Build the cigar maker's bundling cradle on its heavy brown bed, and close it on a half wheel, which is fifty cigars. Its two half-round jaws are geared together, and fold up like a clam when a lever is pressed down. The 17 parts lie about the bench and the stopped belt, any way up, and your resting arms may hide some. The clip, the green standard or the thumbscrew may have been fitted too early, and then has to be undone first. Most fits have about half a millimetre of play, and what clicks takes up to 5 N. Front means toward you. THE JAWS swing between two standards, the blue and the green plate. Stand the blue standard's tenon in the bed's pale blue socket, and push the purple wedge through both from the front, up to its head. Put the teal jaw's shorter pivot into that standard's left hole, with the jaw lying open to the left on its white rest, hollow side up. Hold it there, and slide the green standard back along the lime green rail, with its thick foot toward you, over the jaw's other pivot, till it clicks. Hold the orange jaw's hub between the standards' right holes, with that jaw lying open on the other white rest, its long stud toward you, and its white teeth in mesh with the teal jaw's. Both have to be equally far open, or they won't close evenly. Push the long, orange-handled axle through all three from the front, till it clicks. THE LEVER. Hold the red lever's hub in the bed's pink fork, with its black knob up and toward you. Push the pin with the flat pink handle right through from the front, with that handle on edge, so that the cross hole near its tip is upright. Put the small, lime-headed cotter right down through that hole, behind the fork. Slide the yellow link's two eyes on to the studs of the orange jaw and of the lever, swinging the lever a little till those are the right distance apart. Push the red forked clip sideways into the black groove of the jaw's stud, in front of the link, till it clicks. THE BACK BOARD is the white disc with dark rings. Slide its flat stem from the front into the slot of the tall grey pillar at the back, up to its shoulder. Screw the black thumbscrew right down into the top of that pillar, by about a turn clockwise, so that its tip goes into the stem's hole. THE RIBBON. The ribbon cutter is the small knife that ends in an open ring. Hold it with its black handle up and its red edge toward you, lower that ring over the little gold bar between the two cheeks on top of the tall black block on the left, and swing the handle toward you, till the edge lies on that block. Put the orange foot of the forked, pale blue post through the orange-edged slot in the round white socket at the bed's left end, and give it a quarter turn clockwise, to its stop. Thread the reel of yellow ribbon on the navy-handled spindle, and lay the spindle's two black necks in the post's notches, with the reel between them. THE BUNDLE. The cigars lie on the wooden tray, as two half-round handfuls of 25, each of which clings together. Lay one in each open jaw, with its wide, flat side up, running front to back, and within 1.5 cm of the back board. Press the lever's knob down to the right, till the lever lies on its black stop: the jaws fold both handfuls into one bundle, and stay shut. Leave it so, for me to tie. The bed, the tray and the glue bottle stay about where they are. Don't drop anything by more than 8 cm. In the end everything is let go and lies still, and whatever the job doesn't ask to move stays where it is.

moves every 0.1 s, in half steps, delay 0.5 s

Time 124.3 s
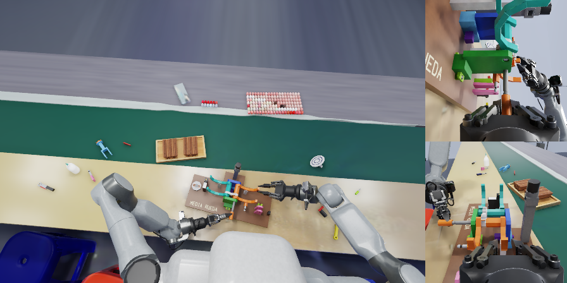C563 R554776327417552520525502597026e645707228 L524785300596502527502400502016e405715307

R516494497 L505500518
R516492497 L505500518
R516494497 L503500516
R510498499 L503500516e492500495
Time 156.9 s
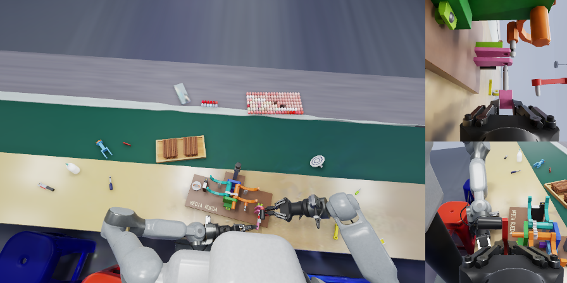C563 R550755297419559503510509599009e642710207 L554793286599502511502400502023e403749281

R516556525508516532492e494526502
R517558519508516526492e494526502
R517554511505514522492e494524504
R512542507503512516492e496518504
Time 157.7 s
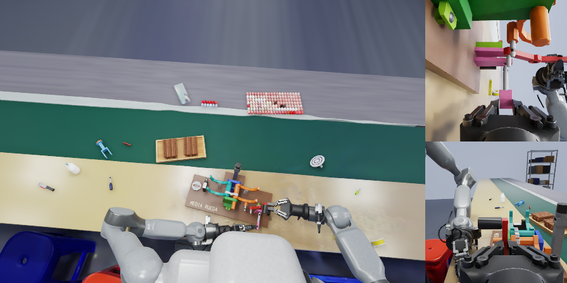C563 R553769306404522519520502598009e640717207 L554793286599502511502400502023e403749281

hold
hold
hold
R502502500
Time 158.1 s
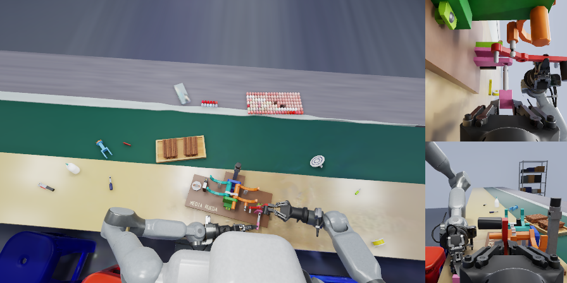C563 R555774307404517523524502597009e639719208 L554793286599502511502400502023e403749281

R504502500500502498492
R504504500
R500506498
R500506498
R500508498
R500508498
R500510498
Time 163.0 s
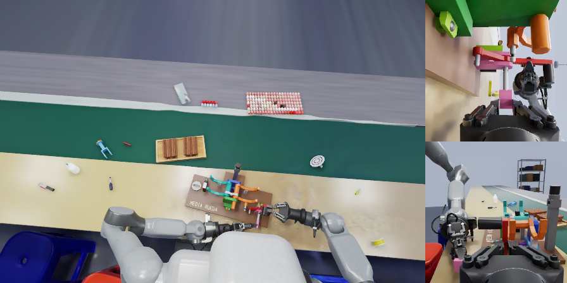C563 R555782307404517524525502597009e635729206 L554793288599502511502400503023e403749282

L500500504
L500500504
hold
hold
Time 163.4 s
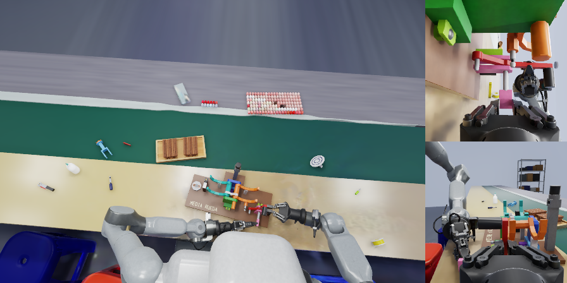C563 R555782307404517524525502597009e635730205 L555793290599502511502400502023e403749283

hold
L503500510
L503500516
L503500514
L503500510
L503500512
L503500512
L503500512
L503500516
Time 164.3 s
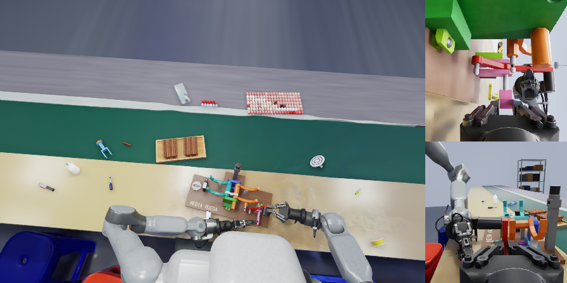C563 R555782307404517524525502597009e634730205 L555793292599502511502400502023e404749283

L503500518
L503500520
L503500524
L504500528
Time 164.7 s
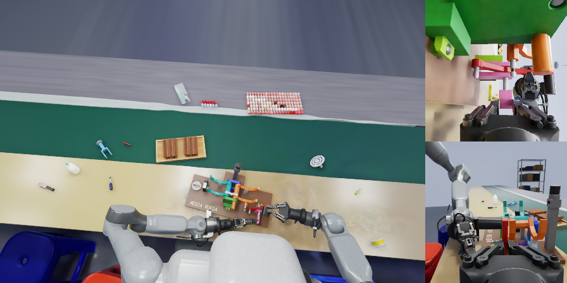C563 R555782307404517524525502597009e634730205 L555793293599502510502400502023e404749284

L504500532
L504500534502494500490
L506500536502494500490
L504500536502494500490
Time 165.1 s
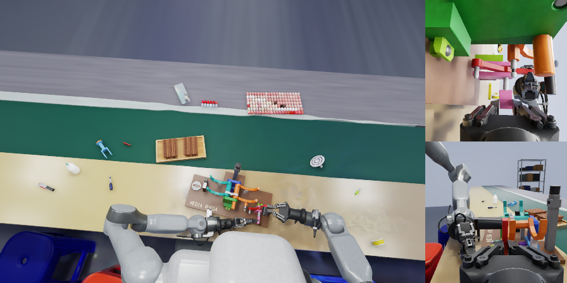C563 R555782307404517524525502597009e634730205 L556793293600502509501400503023e405749284

L506500540502494502490
L507500542504492502490
L504500540504492502490
L504500540504492502490
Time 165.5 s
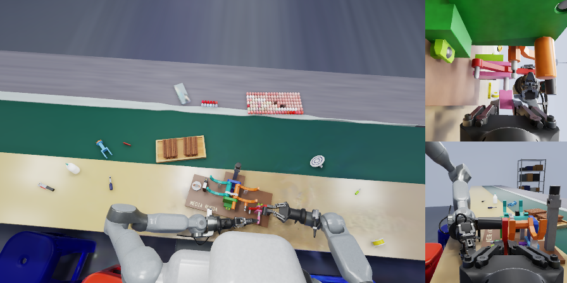C563 R555782307405517524525502597009e634730205 L556793293600501508501400504023e405749285

L504500540504492502490
L504500540504492502490
L504500540504492502490
L504500540504492502490
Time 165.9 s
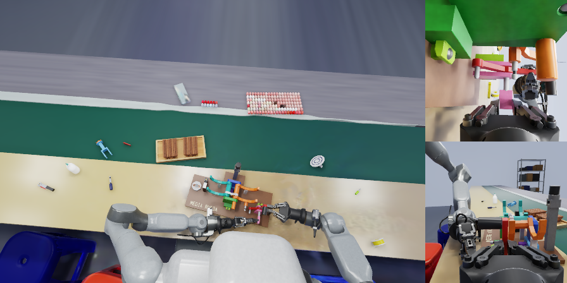C563 R555782307405517524525502597009e634730205 L556793294600501508501400504023e405749285

L504500540504492502490
L504500540504492502490
L504500540504492502490
L504500540504492502490
L504500540504492502490
L504500540504492502490
L504500540504492502490
L502500528502494500490
L501500518
L501500518502496502490
L501500510
L498500502500500500490
L498500496
hold
L496500496500504500490
L492500493500510502490
L491500491500508502490
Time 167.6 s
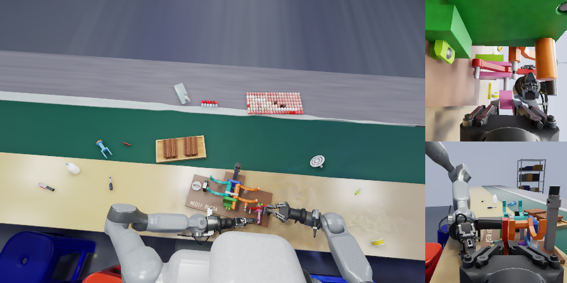C563 R555782307405517524525502597009e634730205 L556793294600501508501400504023e405749285

L495500488
L495500484
L495500480
L495502478
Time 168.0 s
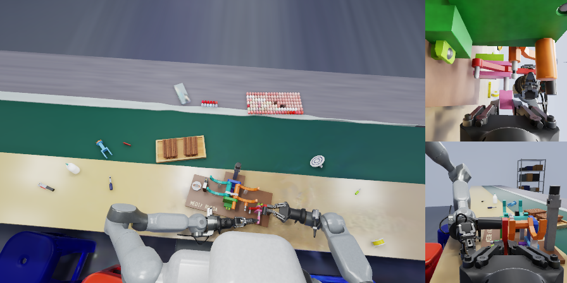C563 R555782307405517524525502597009e634730205 L556793293600502506501400504023e405748285

L497502476
L497502480
L497502480
L497502480
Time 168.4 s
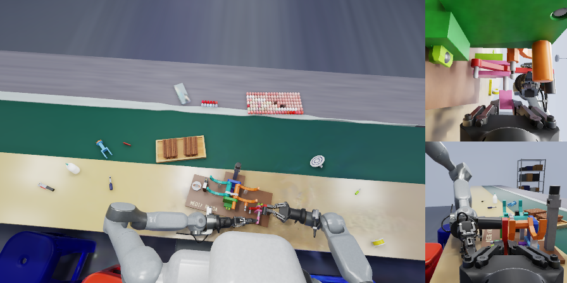C563 R555782307405517524525502597009e634730205 L555792293600502505502400503023e404747286

L497502480
L497502480
L497502482
L497502486
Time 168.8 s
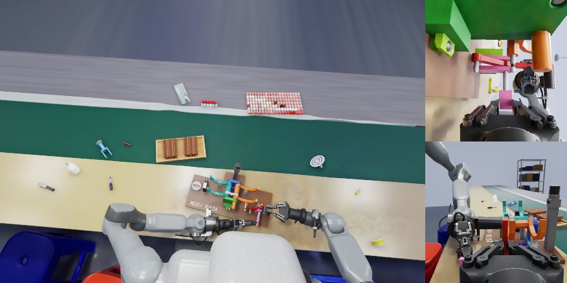C563 R555782307405517524525502597009e634730205 L554792290600502505502400503023e404747285

L499502490
L500502492
L500500494
L500500494
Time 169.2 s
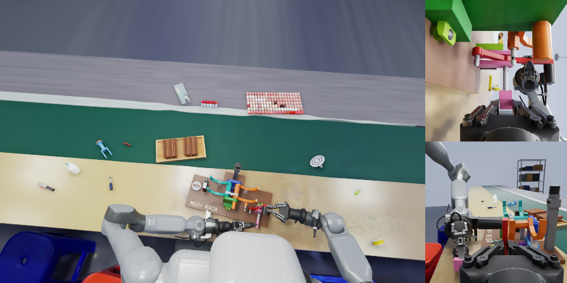C563 R555782307405517524525502597009e634730205 L554792288600502504502400504023e403747284

L500500494
L500502494
hold
hold
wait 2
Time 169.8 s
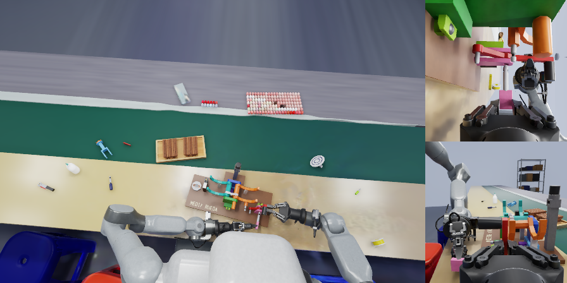C563 R555782307405517524525502597009e634730205 L554793287600502504502400504023e403747284

L500498500500498500490
R500500498500500502492 L500498500502496500490
L500500500502496500490
L500500500502496500490
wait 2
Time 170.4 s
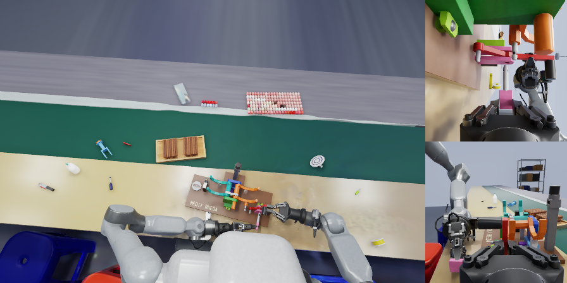C563 R555782307405517524525502597009e634730205 L554793286600502504502400504023e403748284

L500500504
L500500508
L500500508
L502500508
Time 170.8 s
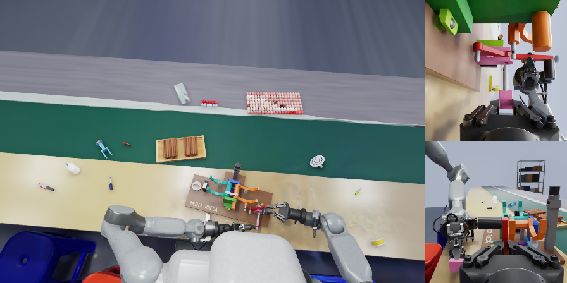C563 R555782307405517524525502597009e634730205 L554793286600502506502400503023e403748283

L502500508
L503500510
L503500510
L503498510
L503498510
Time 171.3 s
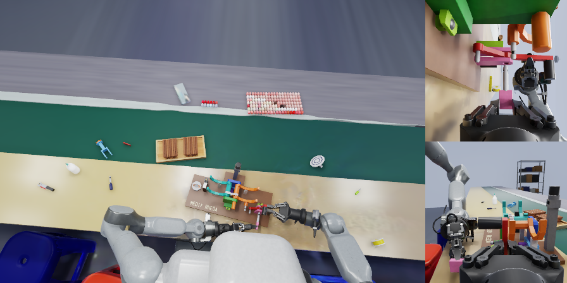C563 R555782307404516525525502597009e634730205 L554793287600502507502400502023e403748283

L503498512
L503500512
L503500514
L503500514
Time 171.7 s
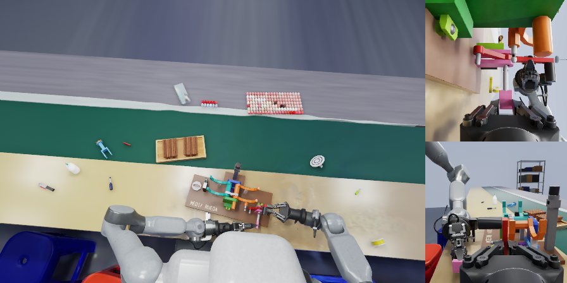C563 R555782307404516525525502597009e634730205 L554793288600502507502400503023e403748283

L503500516
L503502510
L500502506
L500500506
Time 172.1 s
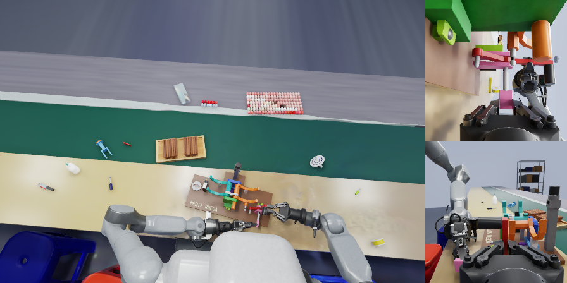C563 R555782307404516525525502597009e634730205 L554792289600502506502400503023e403748284

L500500504
L500500504
hold
L503500510
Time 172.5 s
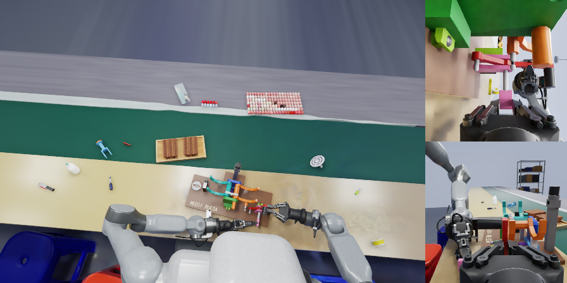C563 R555782307404516525525502597009e634730205 L555793290600502506502400502023e404748284

L503500516
L503500512
L503500510
L503500512
L503500514
L503500512
L503500512
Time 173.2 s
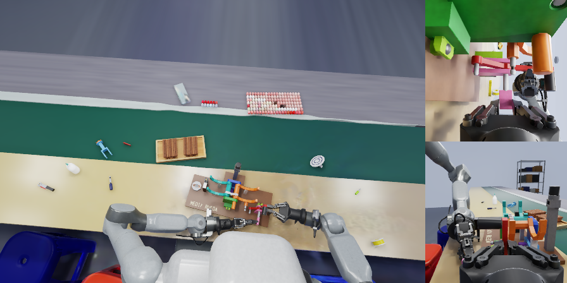C563 R555782307404516525525502597009e634730205 L555793292600502507502400502023e404748285

L503500512
L503502512
L503502516
L503502520
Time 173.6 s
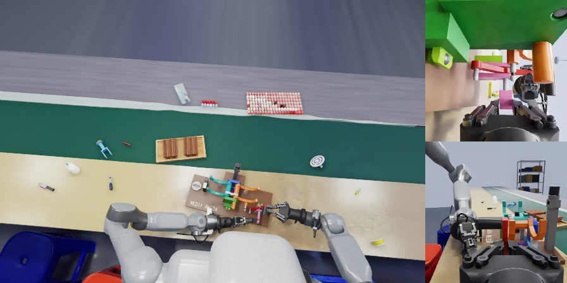C563 R555782307404516525525502597009e634730205 L556793294600502507502400502023e405748286

L500500500500500500490
L500500500
L500500496
L500500494
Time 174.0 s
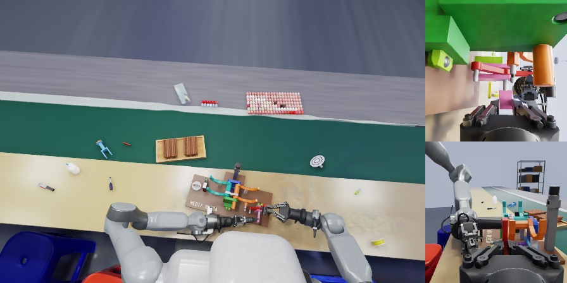C563 R555782307404516525525502597009e634730205 L556792295600502507502400503023e405748286

L500500494
L500500494
L500500494
L500500494
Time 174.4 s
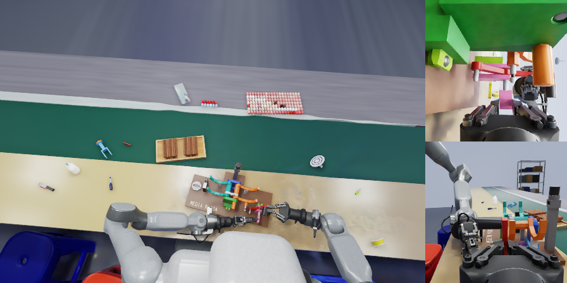C563 R555782307404516524525502597009e634730205 L556792294600502507502400504023e405748286

L500500494
hold
hold
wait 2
L498500494
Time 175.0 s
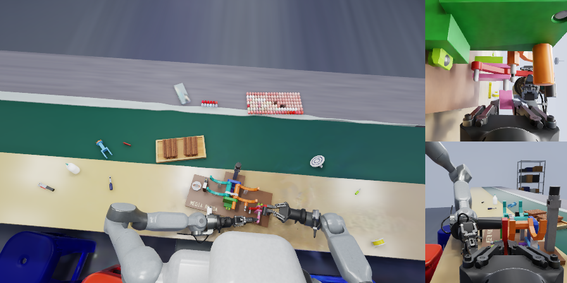C563 R555782307404516524525502597009e634730205 L556792294600502507502400503023e405748286

L497500488
L497500490
L498500494
L498500492
L497500490
L497500490
L497500490
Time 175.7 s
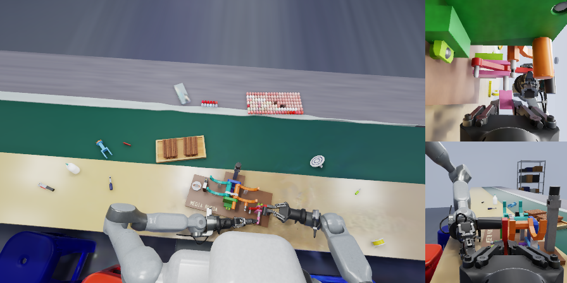C563 R555782307404516524525502597009e634730205 L555792293600502507502400503023e405748285

L497500490
L498500492
hold
L498500496
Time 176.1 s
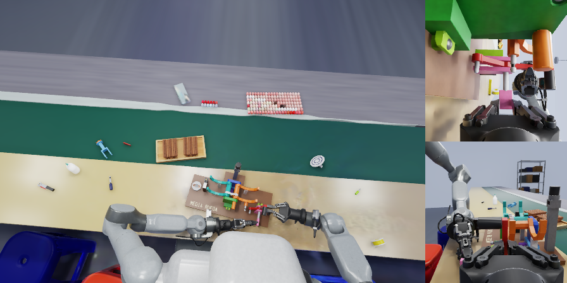C563 R555782307404516524525502597009e634730205 L555792291600502507502400503023e404748284

L498500494
L498500492
L498500492
L498500492
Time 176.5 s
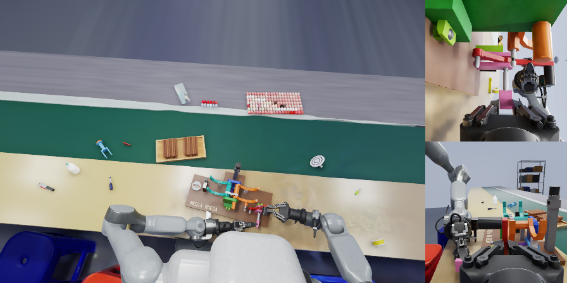C563 R555782307404516524525502597009e634730205 L554792289600502506502400503023e403748284

L498500492
L498500494
hold
hold
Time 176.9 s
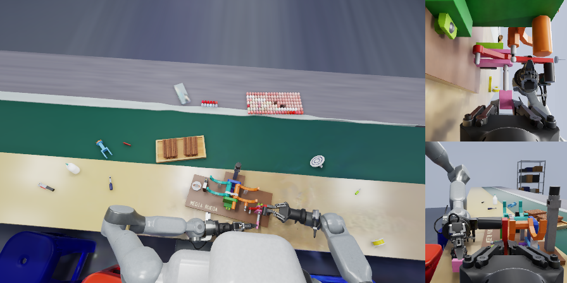C563 R555782307404516524525502597009e634730205 L554793287600502506502400503023e403748283

hold
hold
L500498504504500504490
L502498504504500508490
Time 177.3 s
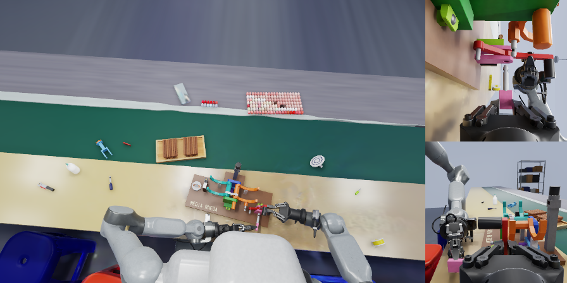C563 R555782307404516524525502597009e634730205 L554793286600502506502400503023e403748283

L502496504504500508490
L502498502504500508490
L500498502502500506490
L500498502502500506490
hold
L500498502
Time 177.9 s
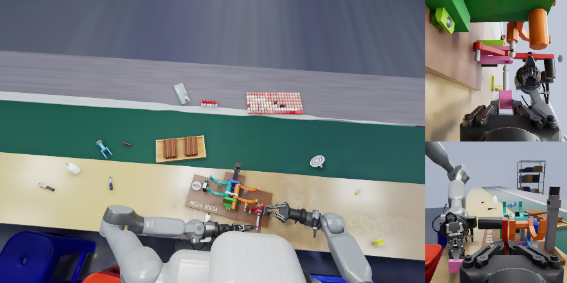C563 R555782307404516524525502597009e634730205 L554793286600505507505400502023e402747283

L500500504
L500502506
L502502508
L502502508
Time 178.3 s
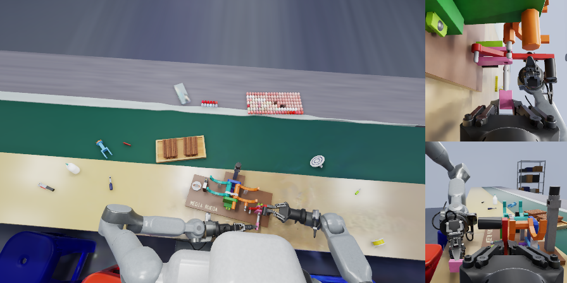C563 R555782307404516524525502597009e634730205 L554793286599509507509400500023e401746284

L502500508
L500500508
L503500510
L503500510
L503500510
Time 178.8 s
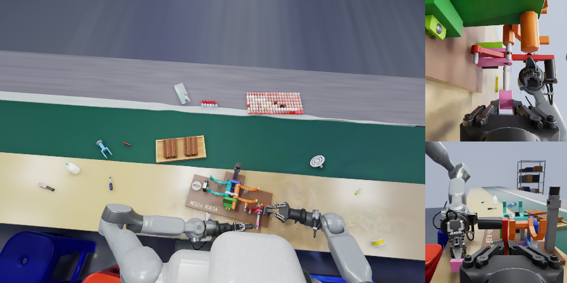C563 R555782307404516524525502597009e634730205 L554793287599509507510400500023e401746284

L503500512
L503498512
L503498512
L503500514
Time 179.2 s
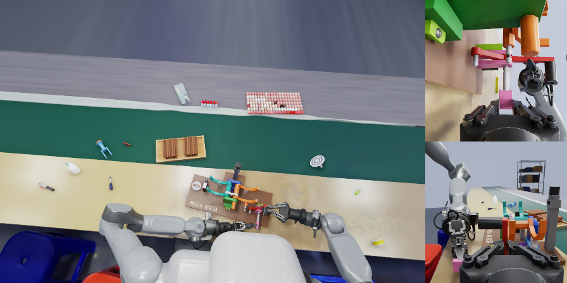C563 R555782307404516524525502597009e634730205 L554793288599510507510400500023e401745285

L503500514
L503500510
L502498506
L500498506
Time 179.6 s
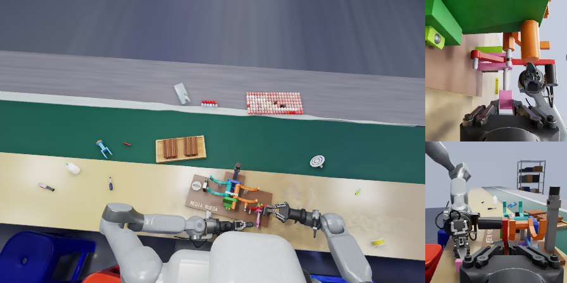C563 R555782307404516524525502597009e634730205 L554793289599510506510400500023e402745285

L500498504
L500500504
hold
hold
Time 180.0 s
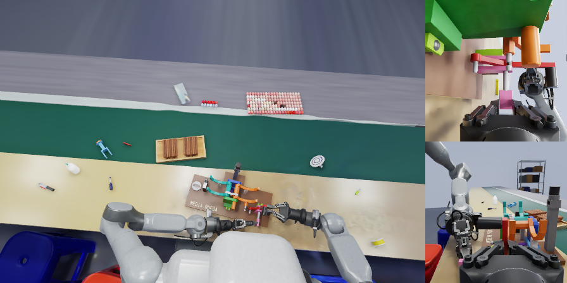C563 R555782307404516524525502597009e634730205 L555793290599510507510400500023e402745286

L503500510
L503500516
L503500512
L503500510
L503498512
L503498514
L503500512
L503500512
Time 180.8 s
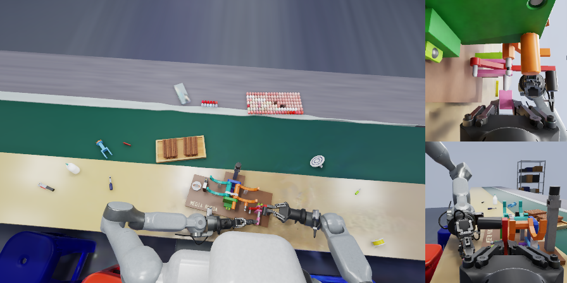C563 R555782307404516524525502597009e634730205 L555793292599510507510400500023e403745286

L503498512
L503498510
L503500510
L503500512
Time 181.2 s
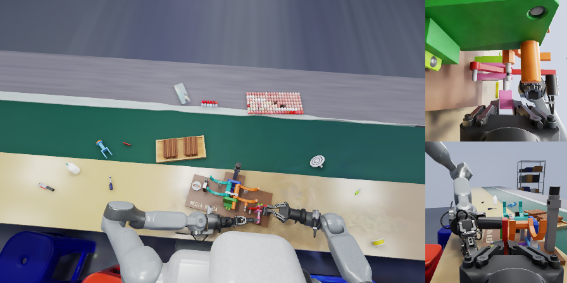C563 R555782307404516524525502597009e634730205 L556793294599510507510401500023e403745287

L503498512
L503498510
L502498508
L502498508
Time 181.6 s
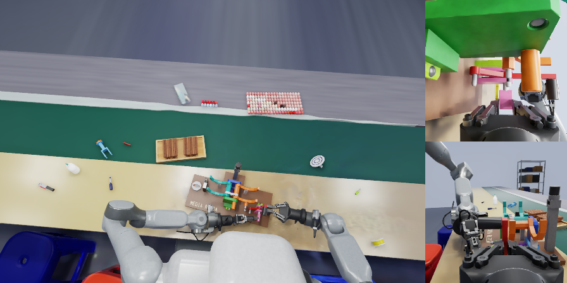C563 R555782307404516524525502597009e634730205 L556793296599510507510401500023e404745288

L502498508
L503498510
L500498506
L500498504
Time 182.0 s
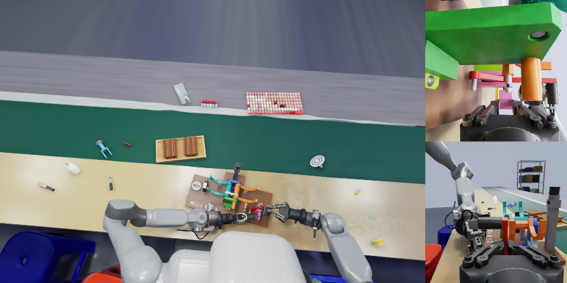C563 R555782307404516524525502597009e634730205 L557793298599510507510401500023e404745288

L500498504
L500498504
L500498504
L500500504
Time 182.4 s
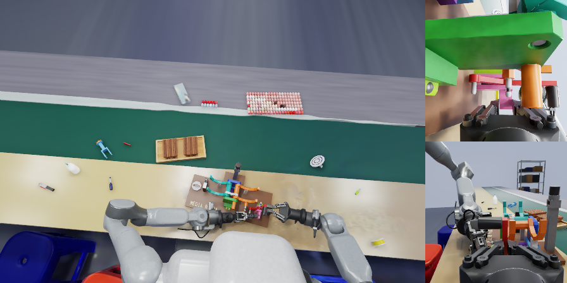C563 R555782307404516524525502597009e634730205 L557793299599510506510401500023e405745289

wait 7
R500500500498500500516 L500500504500498502516
R500500500498500500516 L500500504500498502516
R500500502500500500513 L500498502500500500514
R502496508 L499504490500502500505
R502496508 L500506492
R502498506 L500504494
R502498504 L500502496
R502498504
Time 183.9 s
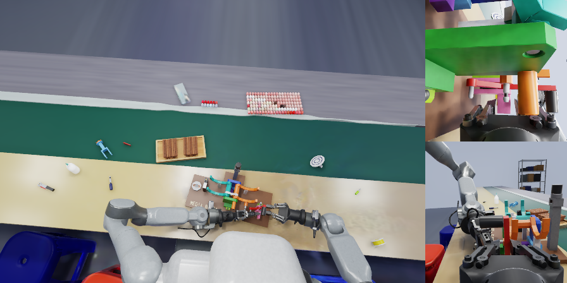C563 R555782306404517523524503597021e634730205 L557792301599510508510400499035e405745289

hold
hold
hold
hold
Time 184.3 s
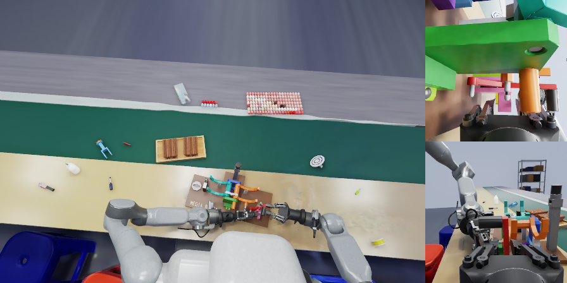C563 R555782306404516524524503597022e634730205 L557792300599510507510401499038e405745289

R528498494
R553498489500498496500
R567518488499498482500
R568534490498496470500
R546530491499494476500e527438520
R546530495498494474500e528436524
R554540493498494466500
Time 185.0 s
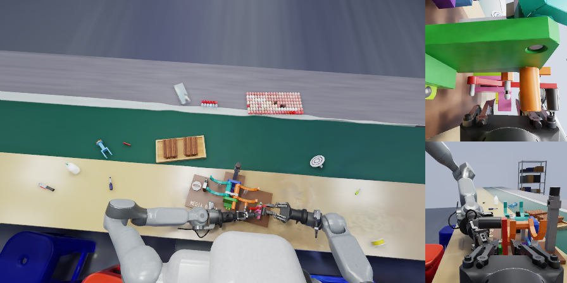C563 R558781306404517523524502597022e635729205 L557792300599510507510401499038e405745289

R564544494500492460500
R564540494500492460500
R538524496499496476500
R538520498501496478500
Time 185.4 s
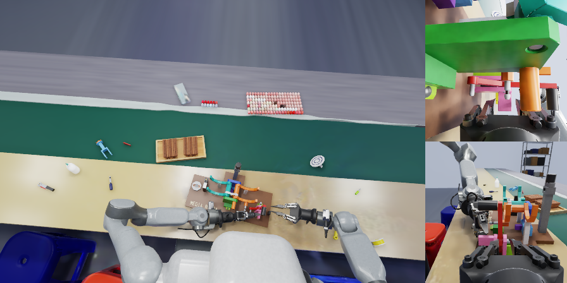C563 R569786305408532521522498598022e639720207 L557792300599510507510401499038e405745289

R554532495500494470500
R540518500501496478500
R540516500503494478500
R556524499502492470500e502488500
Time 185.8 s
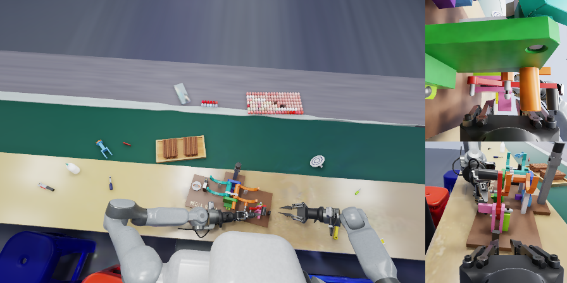C563 R581794305418554518517493598022e642711209 L557792300599510507510401499038e405745289

R542516501501496478500
R542514501503496478500
R558520498502492470500
R542512501503496478500
